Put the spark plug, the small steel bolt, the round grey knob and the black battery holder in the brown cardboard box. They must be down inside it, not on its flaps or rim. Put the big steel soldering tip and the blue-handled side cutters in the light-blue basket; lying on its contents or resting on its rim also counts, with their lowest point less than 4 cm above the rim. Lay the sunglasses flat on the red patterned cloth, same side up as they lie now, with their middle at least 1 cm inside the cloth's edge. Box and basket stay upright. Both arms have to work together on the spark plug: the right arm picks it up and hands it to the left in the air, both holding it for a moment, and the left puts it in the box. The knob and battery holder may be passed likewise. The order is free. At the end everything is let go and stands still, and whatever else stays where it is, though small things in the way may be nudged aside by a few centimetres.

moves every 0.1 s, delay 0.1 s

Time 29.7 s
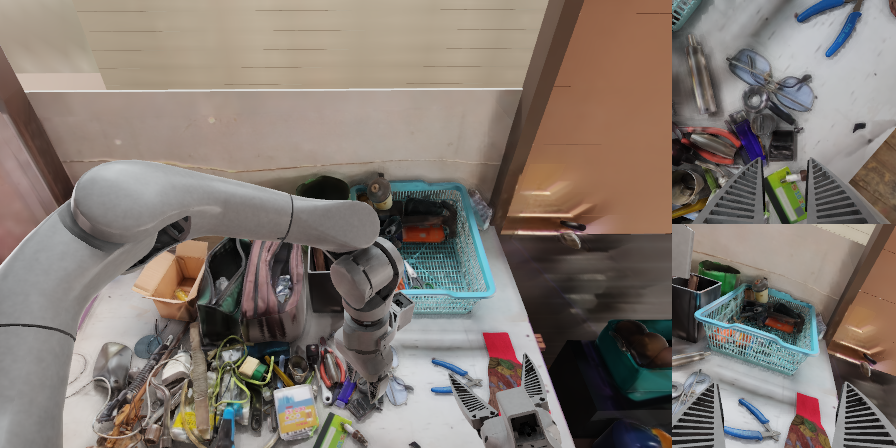C543 R566675347502541591594468512119e588624187 L514702349503600501565499424044e450568330

L503506501
L502507499500502501500
L501507499
L501506498
L500506499
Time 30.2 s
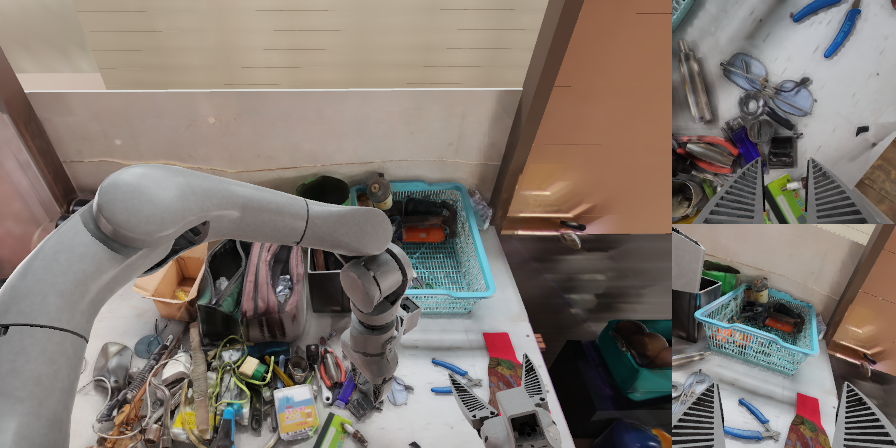C543 R566675347502541591594468512119e588624187 L516704349502600502563500423044e455569330

L500506499
L500506500499500501500
L501506500
L500506499
L500506499
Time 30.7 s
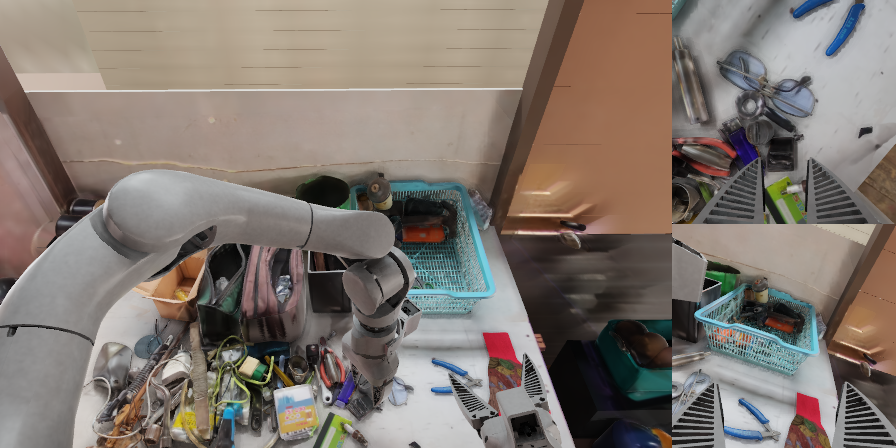C543 R566675347502541591594468512119e588624187 L516707349501600501563500423044e456571330

L500506499
L500506499
L500506500
L501506500
L501505500
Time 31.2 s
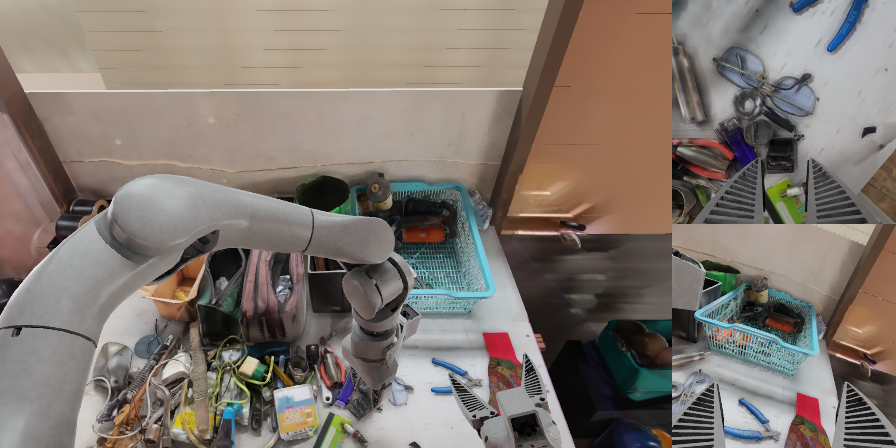C543 R566675347502541591594468512119e588624187 L515709349501600501563500422044e456573330

L501503500
hold
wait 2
L499507501
L498513501
L497515501
